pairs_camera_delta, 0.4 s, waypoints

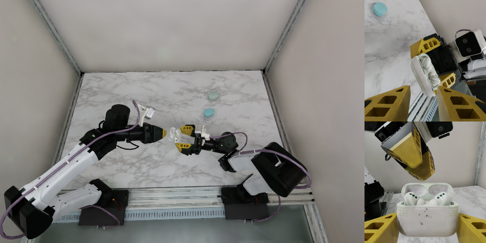R -14 64 797, -98 -21 -4, 16 -85 50, 58. L -73 41 759, 86 1 50, 50 9 -86, 27. Camera 938, 1 -50 -87

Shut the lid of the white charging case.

R: position x=+0 y=+0 z=+0 rotation rx=-0.5 ry=-0.3 rz=+0.2 grip=-41 | L: position x=+18 y=+10 z=+13 rotation rx=-0.2 ry=-0.3 rz=+0.4 grip=+16
